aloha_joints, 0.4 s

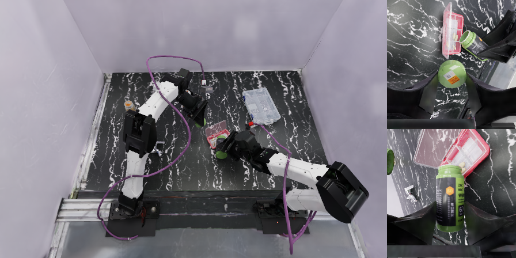R joints 42 72 29 3 8 68, 247 -72 69, 66 39 -65, -22 -72 -66, 49. L joints -25 127 116 -69 42 21, 355 29 125, -16 -66 -73, -71 -44 55, 48. Camera -162 48 952, 50 1 -87, -1 -100 -2
[-0.431, 2.218, 2.026, -1.197, 0.728, 0.368, 0.56, 0.725, 1.261, 0.504, 0.046, 0.144, 1.182, 0.57]

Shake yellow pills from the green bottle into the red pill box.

[-0.431, 2.218, 2.026, -1.197, 0.728, 0.368, 0.04, 0.710, 1.256, 0.508, 0.032, 0.131, 1.005, 0.08]
